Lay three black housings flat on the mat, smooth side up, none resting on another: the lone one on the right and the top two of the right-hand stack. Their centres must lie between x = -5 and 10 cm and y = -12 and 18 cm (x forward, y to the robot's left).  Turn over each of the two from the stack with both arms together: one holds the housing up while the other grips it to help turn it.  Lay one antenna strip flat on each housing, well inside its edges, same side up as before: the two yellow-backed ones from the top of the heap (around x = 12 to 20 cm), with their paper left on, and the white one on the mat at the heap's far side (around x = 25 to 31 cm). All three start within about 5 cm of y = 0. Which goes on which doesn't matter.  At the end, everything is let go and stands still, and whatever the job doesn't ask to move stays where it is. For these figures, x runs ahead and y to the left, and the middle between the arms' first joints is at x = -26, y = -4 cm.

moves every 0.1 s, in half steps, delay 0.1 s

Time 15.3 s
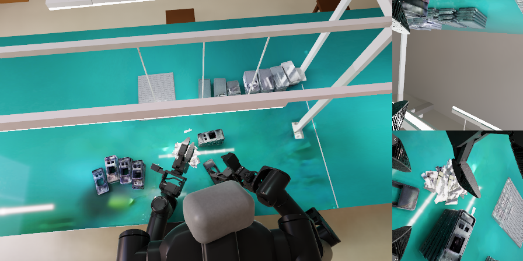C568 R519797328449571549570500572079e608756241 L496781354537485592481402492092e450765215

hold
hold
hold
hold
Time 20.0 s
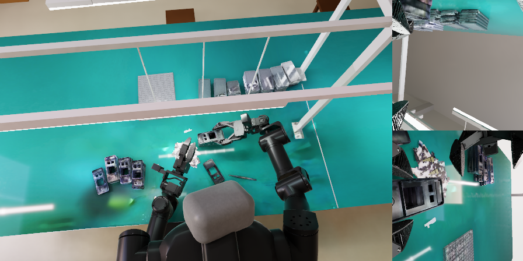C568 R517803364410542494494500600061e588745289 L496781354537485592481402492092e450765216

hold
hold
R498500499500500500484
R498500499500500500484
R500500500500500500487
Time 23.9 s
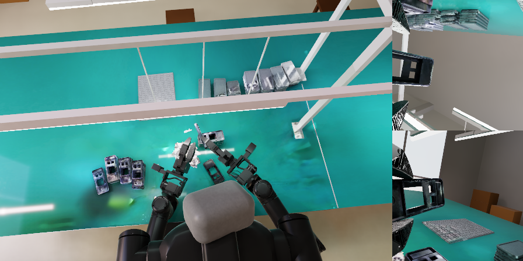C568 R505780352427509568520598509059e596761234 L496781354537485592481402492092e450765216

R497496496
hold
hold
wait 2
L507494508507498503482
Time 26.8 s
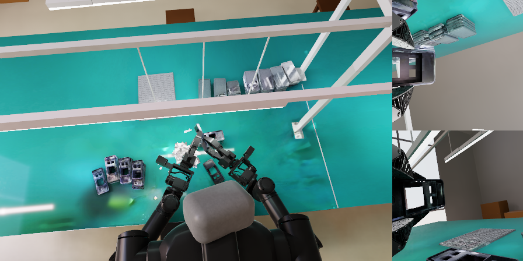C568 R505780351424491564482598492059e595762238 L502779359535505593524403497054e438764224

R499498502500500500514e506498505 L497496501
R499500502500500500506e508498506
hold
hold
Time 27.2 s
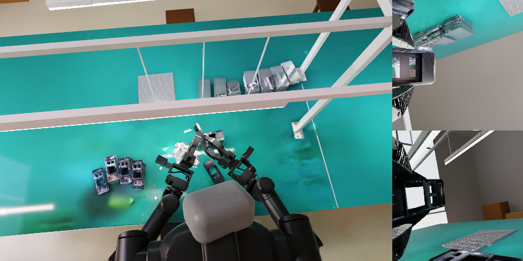C568 R504780351424491564481598492073e595762238 L502779359535505594524403496054e438764223

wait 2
R505498503 L497498496
R507498503 L494498495
R507498503 L489498495
R507496503 L488498497
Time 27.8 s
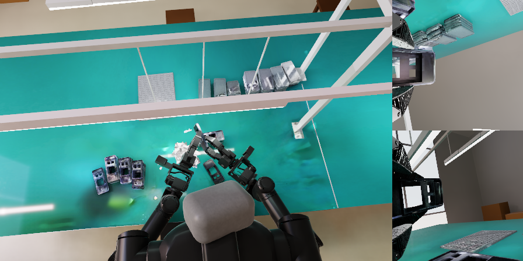C568 R505780352424490564481598492073e595762239 L501778358535505594524403496054e437764223

R507498503 L490498498
R507498503 L491500496
R505498503 L493500497e484496501
R505498503500500500506 L493500497e483496503
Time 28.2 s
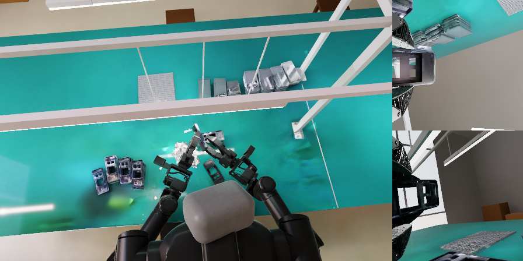C568 R506779352424490564481598492073e596762239 L500778358534505594524403496054e436764222

R505498503500500500506 L495498497
R507498503500500500505 L492498498
R507498503 L492498498
R509498504 L490498498
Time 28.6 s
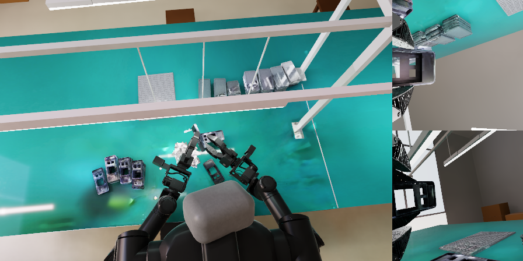C568 R507779353424490564481598492079e596761239 L499777357535505594524403496054e434763222

R507498503 L491498496
R507498503 L490500498
R507498503 L490500498
R505498503 L492500498
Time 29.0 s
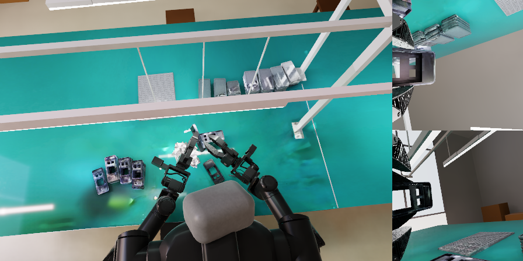C568 R508778353424490564481598492079e597761240 L498776357535505594524403496054e433763222

L496502498
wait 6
R501502503e502500501
R501504507504500495500e502500505
R502508514511502490500e503500512
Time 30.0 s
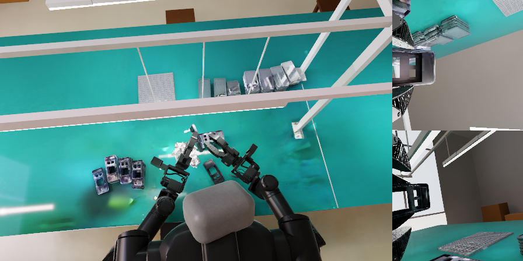C568 R509779354424490564482598493079e597761241 L497776357535505594524403496054e432763222

R505512522518504484500e504498520
R505514527523502480500e503498526
R505514531527500475500e504496533
R509510537533500472500e506494538
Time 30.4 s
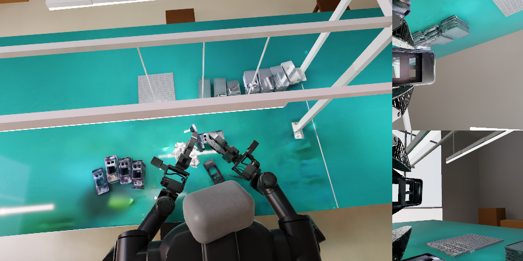C568 R510781359423491564496599510079e598760246 L497776357535505594524403496054e432762222

R509508537540500468500e506492543
R506504534544496468500e505492545
R501502529545492466500e505490549
R502502528548488463500e507486550
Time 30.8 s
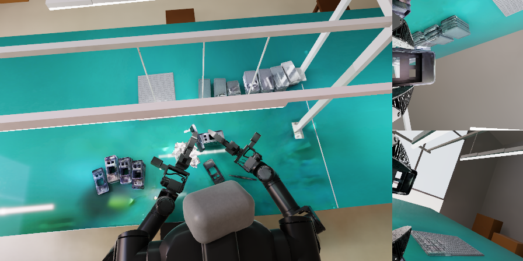C568 R512782366420490559518590540079e599759254 L497776357535505594524403496054e432762222

R501500521552484460500e506484552
R501504516552480460500e507482550
R501508507550476460500e507480550
R502516501547474458500e508478548
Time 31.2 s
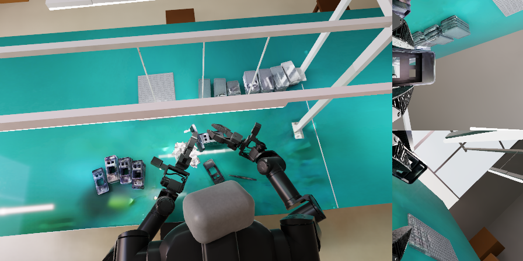C568 R512782369410495543532561573079e601755264 L497776357535505594524403496054e432762222

R506522496545472457500e507476545
R511530492542470458500e506476543
R516536490537468460500e505476540
R523540489530470461500e504476537
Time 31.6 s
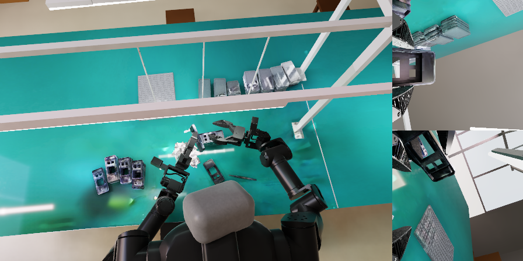C568 R513788367404513524526525593079e602751272 L497776357535505594524403496054e432762222

R529540490525472461500e507478532
R532540489522474464500e507480528
R531534490518478471500e504482524
R530530492512482475500e502486519
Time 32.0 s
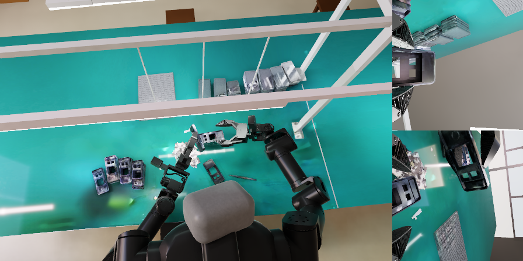C568 R519795364407534510512504599079e603747278 L497776357535505594524403496054e432762222

R525526494507486481500e502488514
R514512498505492489500e499492511
R507508499503496495500e500498504
R502504496
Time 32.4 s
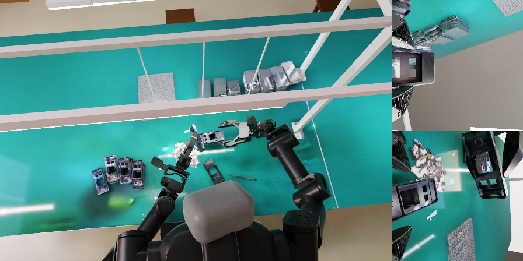C568 R523799364410543505506500600079e604745280 L497776357535505594524403496054e432762222

hold
hold
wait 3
L501504494499504506490e490496498
L504516473500514522490e469488492
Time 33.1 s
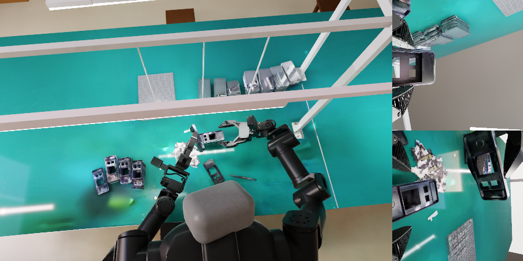C568 R523799363410543505506500600079e604745280 L498777356536506593525403496054e430761221

L506534445502524543490e442474483
L502560417501534563490e417458478
L491586394498542579490e402442478
L465606377497546590490e397428480
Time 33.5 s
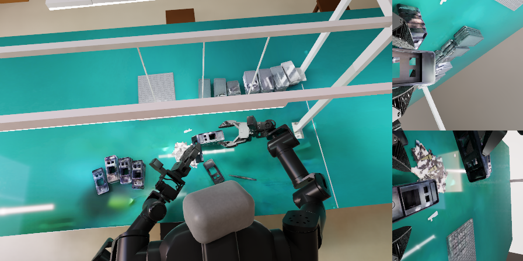C568 R523799363410543505506500600079e603745280 L498790340550525583561422486054e417754218

L437612372497546594490e398416487
L409606379497544594490e405410495
L392586396498542588490e420412502
L390562419500534575490e435420507
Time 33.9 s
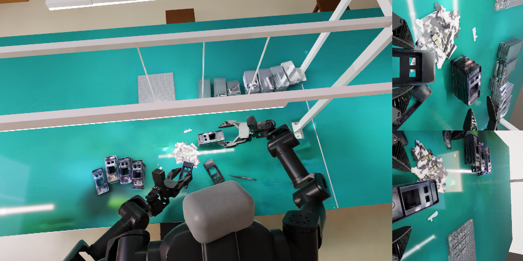C568 R523799363410543505506500600079e603745280 L480812316545560566589475462054e399739216

L409536445502526556490e454436509
L447516468502516534490e472460507
L479504488502506514490e489484504
hold
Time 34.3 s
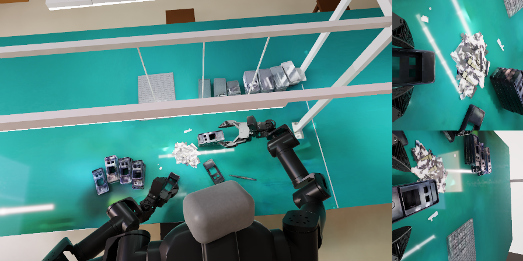C568 R523799363410543505506500600079e603745280 L467817308534571561587500451054e392729217

L503498499
L504496502
L504496502
L502496501
hold
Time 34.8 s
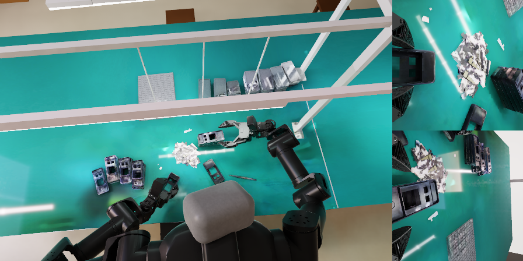C568 R523799363410543505506500600079e603745281 L467817308535571561587500451054e392729218

hold
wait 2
R492508503500494500500 L500508500
R485518504500490500500 L500516500
R480522508500488500500 L500522500
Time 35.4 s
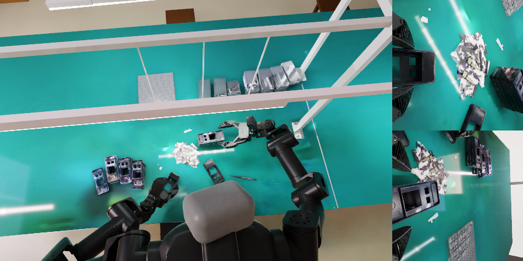C568 R521801363409542502502500600079e600745283 L467818308534571562587501451054e392729217

R483522507500488500500 L501522503
R488516507500492500500 L501516503
R490514506500496500492 L500514500
R493518506500498500492 L502512501
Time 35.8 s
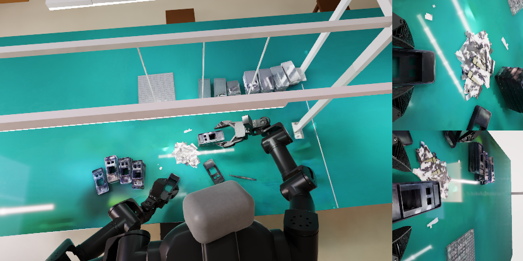C568 R518805364409542496495499600078e591744289 L467821308535571562587501451054e393731217

R494512504498500499494 L500508500
R498504504498502499486 L502502501501500498519
R501498503500500500488 L499502502500500500519
R504500502500500500490 L498504499498500499516
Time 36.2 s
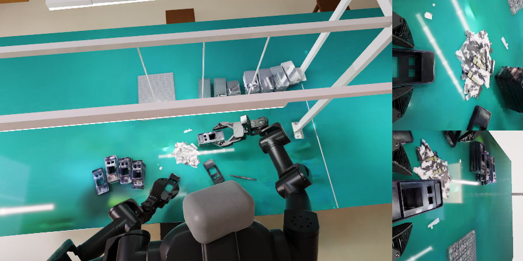C568 R518806364409542495495500600064e588743291 L468822309535570562587501451065e394732217

L498504499498500499507
R498496504
hold
hold
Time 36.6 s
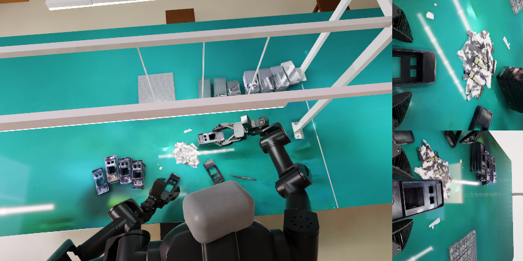C568 R518806364409542495495500600060e588743291 L467823308535571562587500451072e394732217

hold
R500500500500500500485 L500492500
R500500500500500500485 L500484500
R500500500500500500488 L500480500
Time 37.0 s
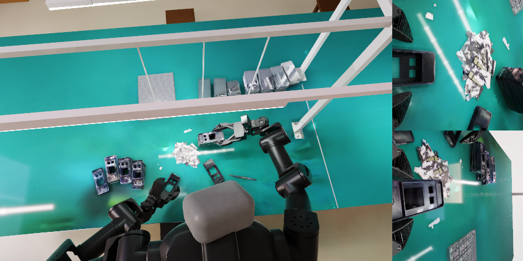C568 R518806364409542495495500600058e587743291 L467821309535570562587500451072e393731217

R500500500500500500488 L502482496
R500500500500500500488 L502484496
L502488496
R501488498 L500486496
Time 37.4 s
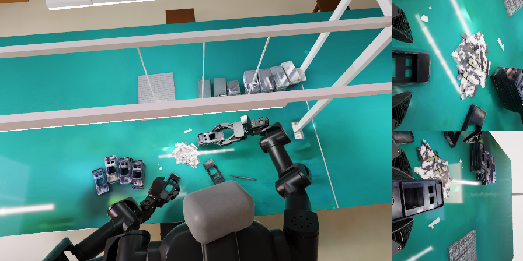C568 R518806364409542495495500600058e589743291 L468818309535570562587500451072e392729218

R500476496 L500480496
R503470495 L499476497
R503474493 L501476498
R504484497 L502486496
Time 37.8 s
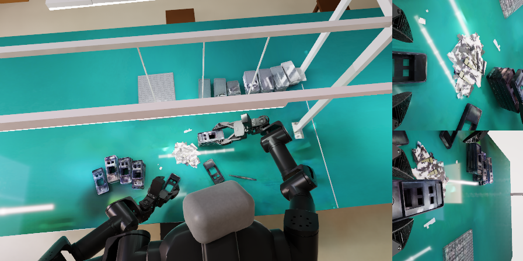C568 R517801363409542495495500600058e593744289 L467813309535570562587500451072e390727218

R504496497 L502496496
L500502496
R504502500 L500502496
R504502502 L500502496
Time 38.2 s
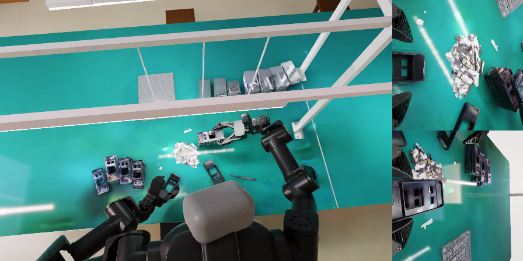C568 R517800363409542495494500600058e594744288 L467813309535570562587500451072e390726218

L500502496
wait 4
L506502501499498497500e503506499
L526504501494494484500e511518496
L556504504487490463500e521534492
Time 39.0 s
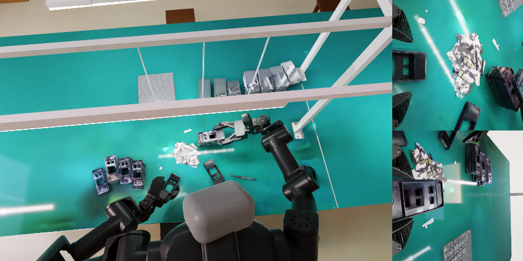C568 R518801363409542495495500600058e594744288 L470813308537570561588495452072e391728218

L579496515484484446500e533550491
L595482534483478434500e544564492
L605462550482474421500e555572495
L599442571484470413500e565576498
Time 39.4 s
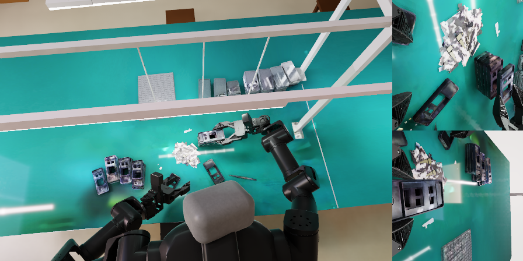C568 R518801363409542495495500600058e594744288 L489809312560555558579448467072e399738217

L582424592488464408500e573578504
L559412608493460408500e582574510
L533414613496458410500e586568514
L506424613498458415500e586560519
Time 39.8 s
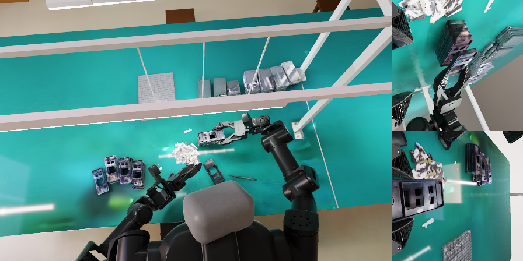C568 R518801363409542495495500600058e594744288 L502791332566514574534407488072e414752218

L486442604498460426500e583552522
L473458589497462437500e576540521
L471474570498466448500e564530519
L476488551498474462500e550522517
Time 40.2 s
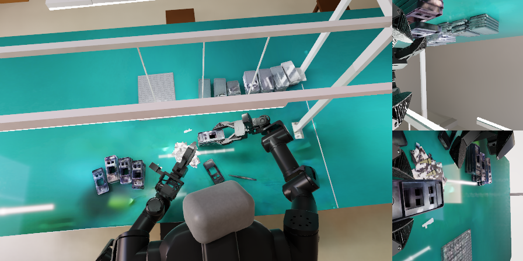C568 R518801363409542495495500600058e594744288 L498782350544489589490401492072e427760221

L486498529497484479500e531512510
L494500513499494493500e514506504
L500500504
hold
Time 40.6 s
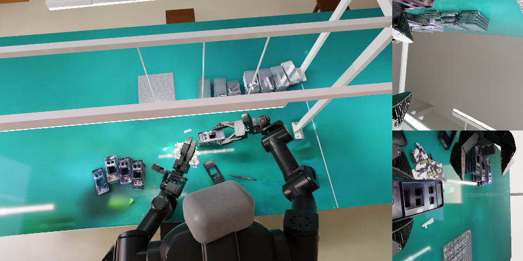C568 R518801363409542495495500600058e594744288 L496781354538486592481402493072e432763222

hold
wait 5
R496496500499502502490e504502495
R483488503498508508490e503508488
R468476507496516518490e503516479
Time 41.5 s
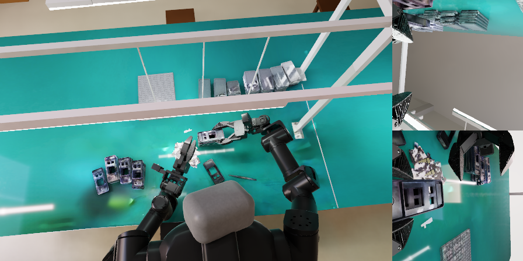C568 R516799364408540497497500600058e594745286 L496781354537486592481402492072e433763223

R457466511492524527490e501524470
R450456512487530536490e500530462
R449448514482534542490e500534453
R459448512475538543490e500536445
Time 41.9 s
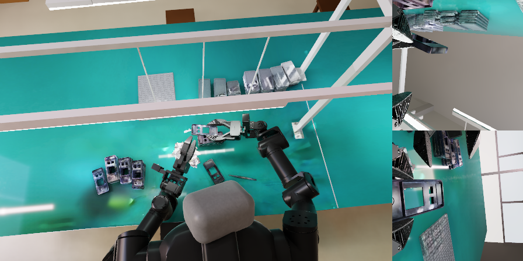C568 R507789368403517515517510598058e595750280 L496781354537486592481402492072e433763223

R472448513468542544490e502538435
R485454508462542546490e503536428
R497466501456542546490e503534424
R506480492449538542490e505530420
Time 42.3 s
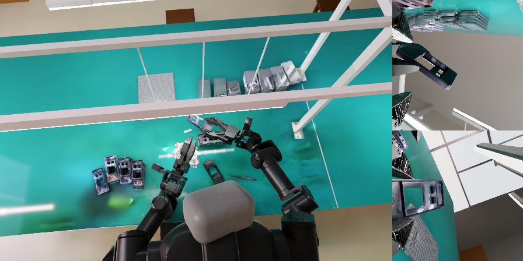C568 R504779373411494545538544581058e595756267 L496781354537486592481402492072e433763223

R509492480446532539490e504526418
R511498472445528536490e503520419
R508506460445522532490e503516419
R503510446447516528490e504510422
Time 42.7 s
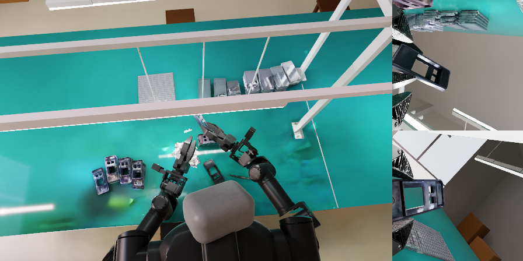C568 R506779369424495565536580548058e595760252 L496781354537486592481402492072e433763223

R500508440452510526490e503506428
R494506437457504521490e502502435
R493502441463502518490e501500443
R494498448471502515490e503498453
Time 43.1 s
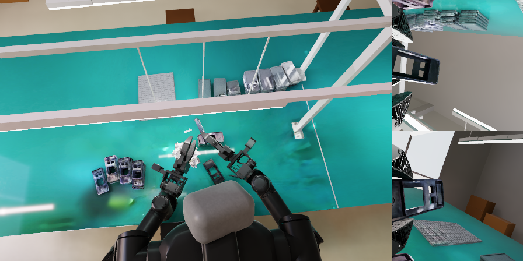C568 R506780358428505569524595518058e596761239 L496781354537486592481402492072e433763223

R493500459480500510490e501498465
R495500473488498506490e501498480
R499498488495498502490e500500491
R500500496
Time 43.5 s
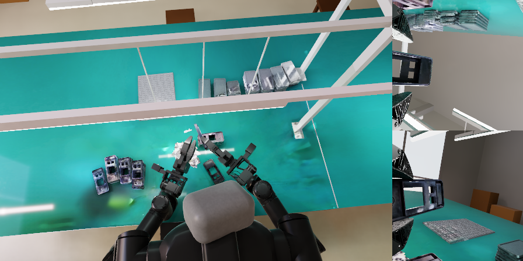C568 R505780352427508568519598509058e596761234 L496781354537486592481402492072e433763223

hold
R497502496
R497502496
R499502497
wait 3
L507496508504498500500
L517490515510498502500
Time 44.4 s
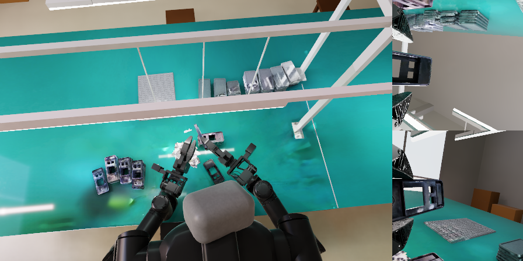C568 R505780352427508568519598509058e596761234 L496781354537484592482402491072e434763224

L523490517509498504500
L523492517509498504500
L518494513510498502500
L519496511
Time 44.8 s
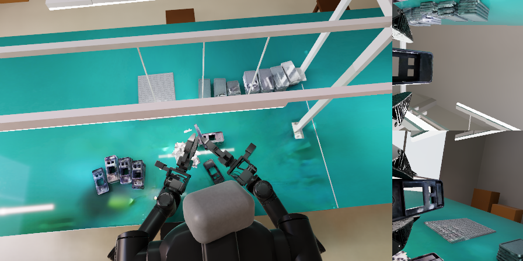C568 R505780352427508568519598509057e596761234 L500779358536478591484403483072e437764227

L522498510
L516496508500500500473
L505500503497500501473
L500504500497500501479
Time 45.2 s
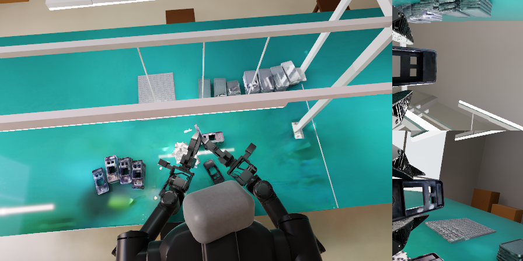C568 R505780352427508568519598509057e596761234 L503778359536479591485403483054e440765229

L499500497500500500492
L499500497500500500492
L499500497500500500492
R498500499493500514490 L499500497493498514490
R500500500486498529490 L500502500488496530490
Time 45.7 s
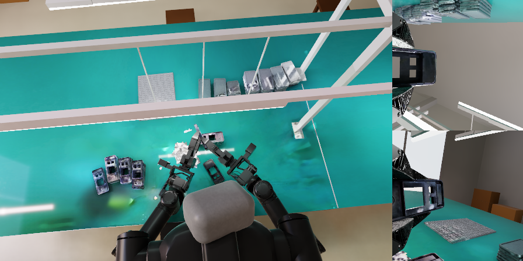C568 R505780352427507568516599507057e596761234 L503778359536482591489402485054e438765228

R498498499485496535490e498502513 L498500499485496535490e466492497
R497498501485496535490 L498498499485496535490e467490504
R497496501485496535490 L498496499485496535490
R499496502485496535490 L498496499486496533490
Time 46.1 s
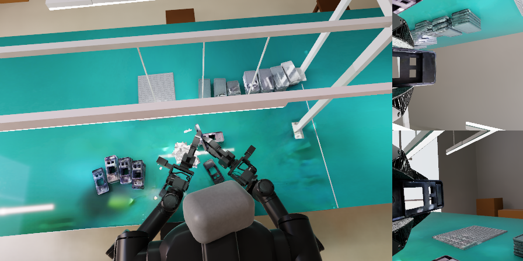C568 R505780351425495566490599495057e595762236 L503779359536502593515401497054e434763228

R499496502492498521518 L499496502493498519490
R498498504499500506518 L499494502
R498498504500500500515 L499496502
R499498502500500500506
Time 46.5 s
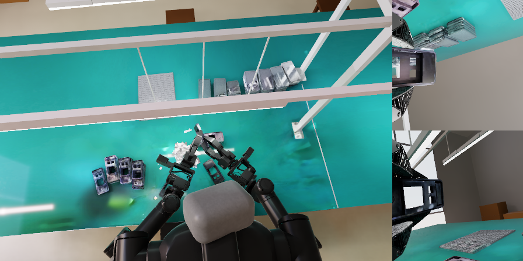C568 R505780351424491565482598492072e594762237 L503779359535508594523403500054e433763228

R499496502
R499496502
hold
hold
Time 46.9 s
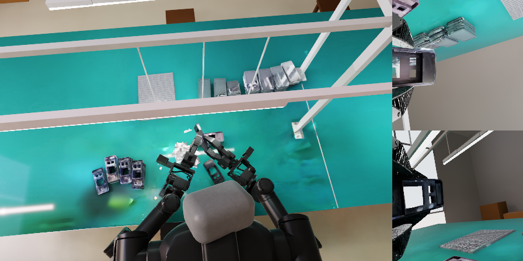C568 R504780352425491565481598492074e594762237 L503779359535508594523403500054e432763228

R509496504 L491496496
R518494509 L486494493
R523494511 L482496491
R522496510 L482496491
R518498509 L484496492
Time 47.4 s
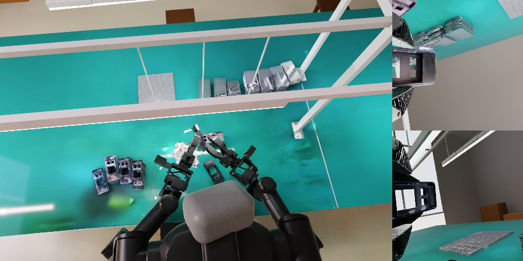C568 R508778353425490565481598492074e595762238 L500777358535507594523403499054e430762227

R516498508 L487498494
R514502507500500500460 L489498495
R514504507500500500460 L492500494
R514506507501500498460 L494500495
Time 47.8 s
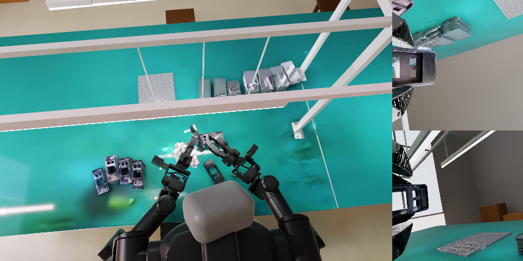C568 R510778354425490565480598492048e597761239 L498776357534507594523403499054e428761226

R513504506501500498468 L494500495
R511504505498500499480 L493500497
R511502505500500500489 L494500495
R511504505 L495500496
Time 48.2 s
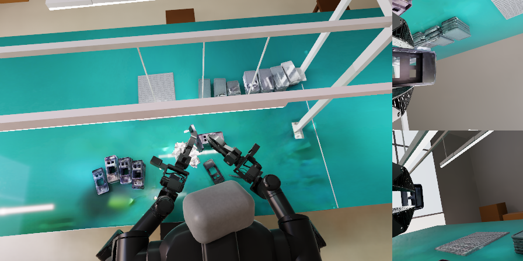C568 R512778355424490565480598492018e598761240 L497775356534507594523403499054e427761225

R511504505 L495502496
R509504504 L495502496
R509504504 L495502496
R510504502 L497500496
